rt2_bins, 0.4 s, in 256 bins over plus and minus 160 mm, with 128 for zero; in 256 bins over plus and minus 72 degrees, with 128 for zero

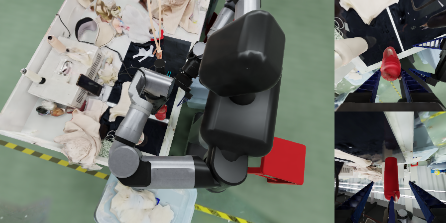R 228 -64 135, 35 77 -54, -91 41 0, 102. L 264 16 198, 0 1 -100, -42 -91 -1, 56. Camera 171 211 962, 7 -24 -97, -96 -28 0

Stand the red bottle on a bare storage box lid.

0 128 128 128 128 128 128 0 126 134 128 128 128 130 216
